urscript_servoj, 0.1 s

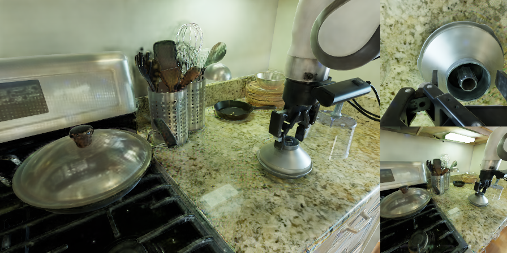R joints -10 9 16 -140 -5 149 9, 488 53 82, 0 0 -100, 0 100 0, 74. Camera 196 500 381, 78 -43 -47, -49 -87 -1
servoj([-0.1730, 0.1518, 0.2727, -2.4351, -0.0832, 2.5921, 0.1610])
rq_move(40)

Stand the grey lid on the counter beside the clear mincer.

servoj([-0.1734, 0.1467, 0.2731, -2.4311, -0.0818, 2.5830, 0.1599])
